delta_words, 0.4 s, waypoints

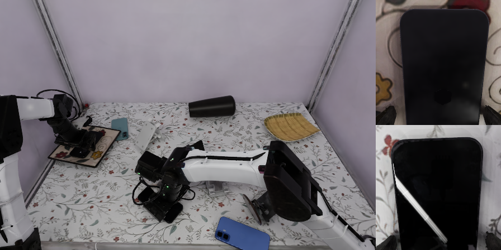R -81 653 379, -20 97 16, 61 0 80, 94. L -435 642 629, 6 97 25, 97 0 -24, 94. Camera 668, -1 65 76, 100 1 0

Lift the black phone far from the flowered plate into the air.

R left 1 tipaway 0 close 3 L right 2 down 1 tipaway 0 open 1
